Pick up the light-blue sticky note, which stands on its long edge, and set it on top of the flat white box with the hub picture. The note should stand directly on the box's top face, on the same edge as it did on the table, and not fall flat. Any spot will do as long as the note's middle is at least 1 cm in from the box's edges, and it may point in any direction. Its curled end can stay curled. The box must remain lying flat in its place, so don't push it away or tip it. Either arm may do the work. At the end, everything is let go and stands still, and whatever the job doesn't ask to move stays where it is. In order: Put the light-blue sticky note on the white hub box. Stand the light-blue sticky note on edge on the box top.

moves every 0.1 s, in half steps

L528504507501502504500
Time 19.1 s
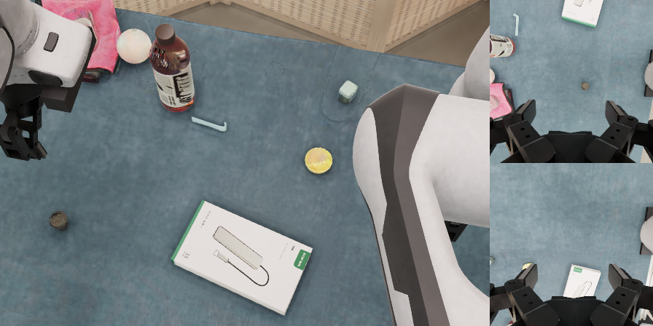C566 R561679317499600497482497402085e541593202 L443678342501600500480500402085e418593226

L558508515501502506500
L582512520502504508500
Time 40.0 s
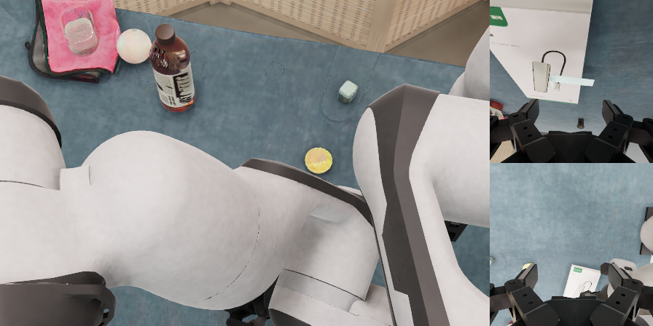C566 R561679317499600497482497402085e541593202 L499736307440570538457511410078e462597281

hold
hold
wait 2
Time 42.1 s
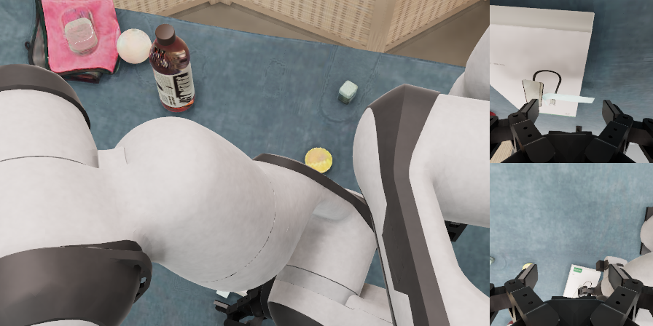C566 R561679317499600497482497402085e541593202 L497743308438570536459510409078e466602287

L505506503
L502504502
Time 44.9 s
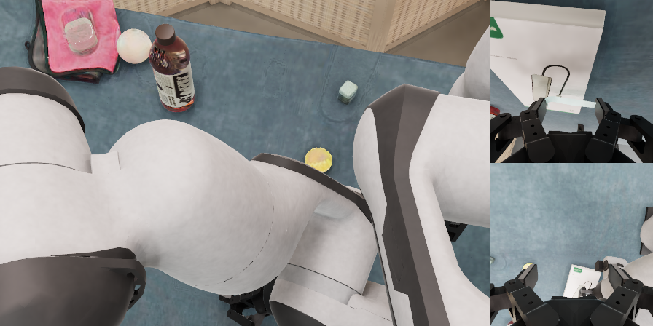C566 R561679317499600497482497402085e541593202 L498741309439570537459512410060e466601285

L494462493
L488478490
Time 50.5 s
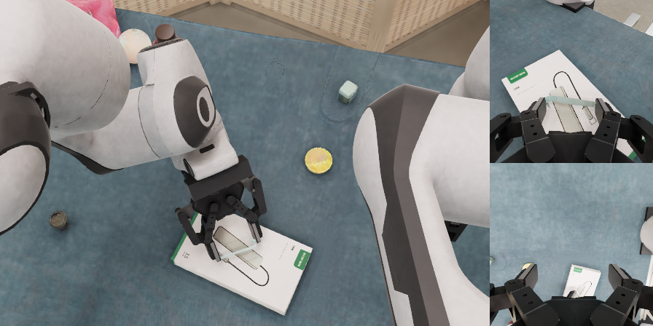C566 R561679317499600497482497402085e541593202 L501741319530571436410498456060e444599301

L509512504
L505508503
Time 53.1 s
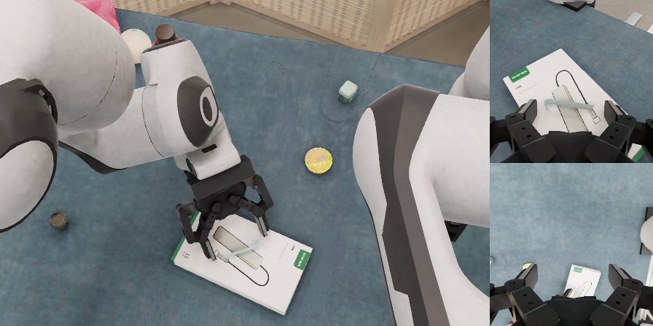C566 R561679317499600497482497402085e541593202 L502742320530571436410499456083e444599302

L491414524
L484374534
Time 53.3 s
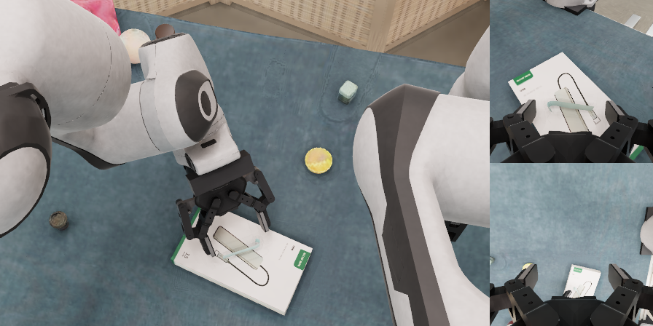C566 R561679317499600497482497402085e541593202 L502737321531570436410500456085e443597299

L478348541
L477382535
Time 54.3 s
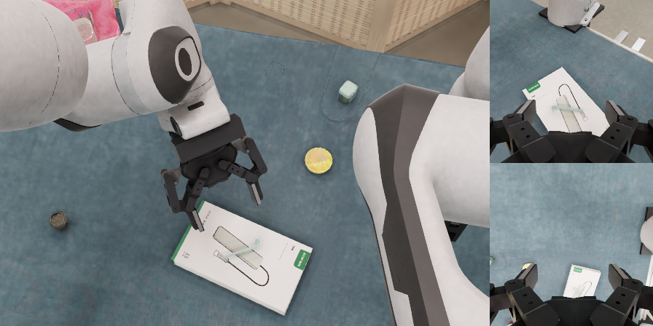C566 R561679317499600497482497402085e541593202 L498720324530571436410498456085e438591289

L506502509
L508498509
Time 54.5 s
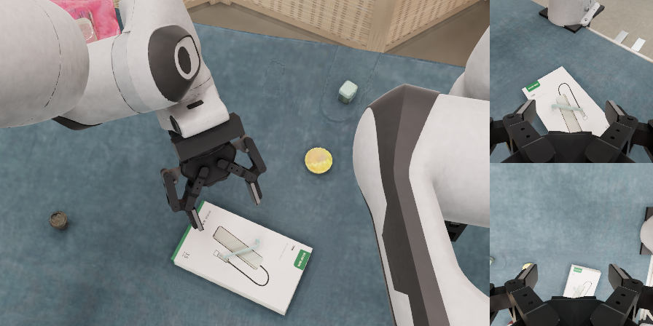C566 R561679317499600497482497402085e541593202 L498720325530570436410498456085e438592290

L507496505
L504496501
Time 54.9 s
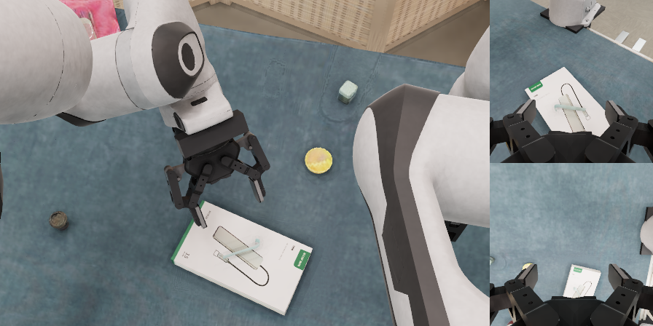C566 R561679317499600497482497402085e541593202 L499720325530570436410498456085e438592290

hold
hold
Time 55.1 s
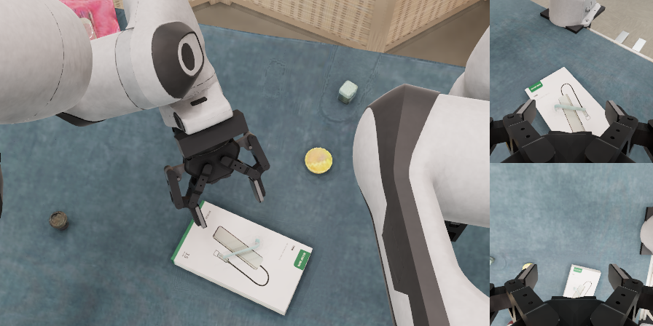C566 R561679317499600497482497402085e541593202 L499720326530570436410498456085e438592290

hold
hold
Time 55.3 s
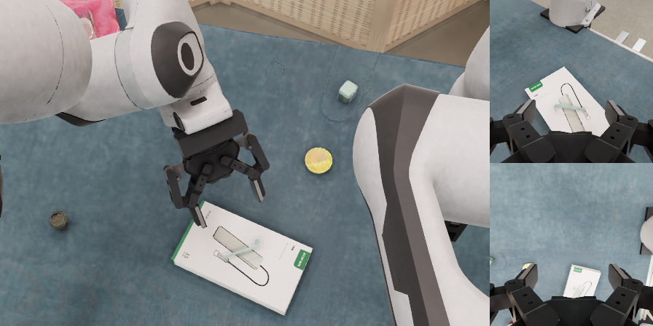C566 R561679317499600497482497402085e541593202 L499720326530570436410498456085e438592291

hold
hold
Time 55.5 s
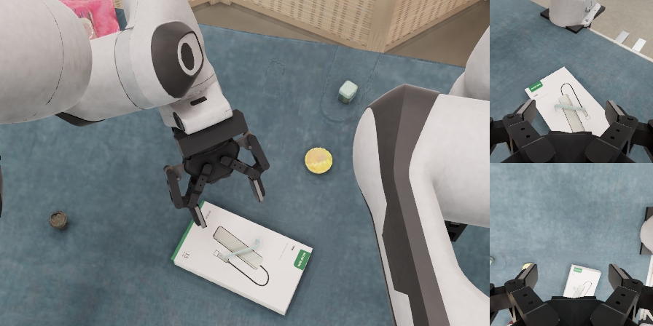C566 R561679317499600497482497402085e541593202 L499720326530570436410498456085e438592291

hold
hold
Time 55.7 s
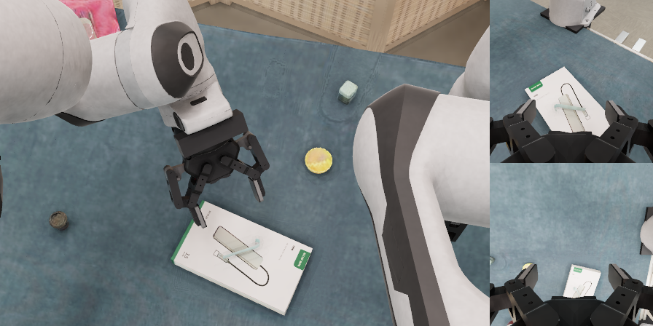C566 R561679317499600497482497402085e541593202 L499720326530570436410498456085e438592291

hold
hold
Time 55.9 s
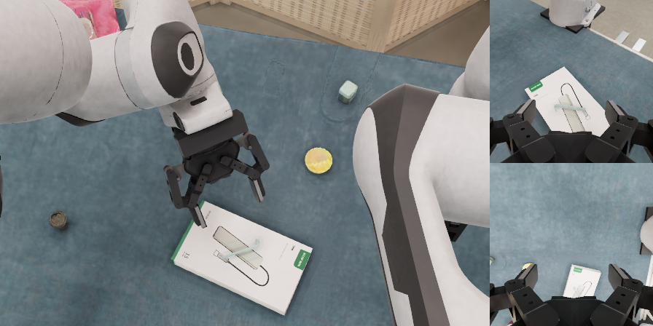C566 R561679317499600497482497402085e541593202 L499720326530570436410498456085e438592291

done
